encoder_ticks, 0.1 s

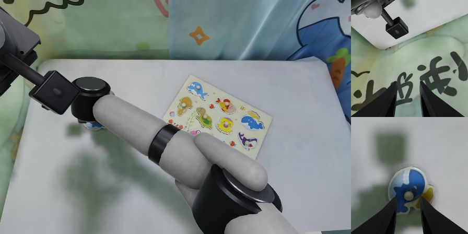R joints -43 -9 -59 -60 -16 45 -59, 488 138 37, -1 27 -96, 100 3 0, 28. L joints -116 40 -105 -98 6 17 -69, 446 185 314, 21 37 -91, -87 49 0, 27. Camera 251 -48 607, 37 -7 -93, -5 -100 6
1554,1948,1382,1366,1861,2562,1374,28,728,2499,856,937,2112,2244,1257,27

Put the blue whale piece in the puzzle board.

1559,1944,1385,1375,1857,2555,1379,28,728,2499,856,937,2112,2244,1257,28
